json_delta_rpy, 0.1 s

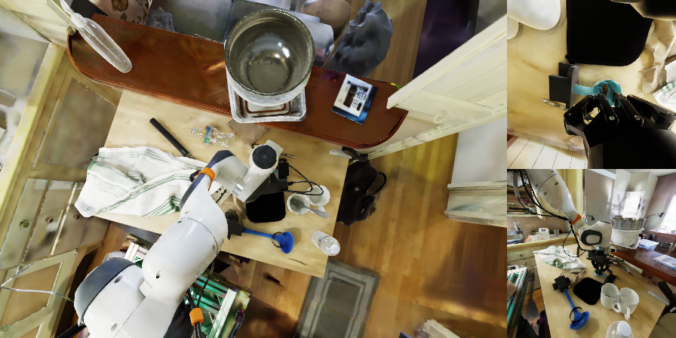R 591 -118 33, 0 1 -100, -58 81 0, 21. Camera 486 -137 989, 10 5 -99, 42 -91 0

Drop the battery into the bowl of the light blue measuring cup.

{"arm": {"position": {"x": -0.5, "y": 0.2, "z": 8.9}, "grip": 0.31}}
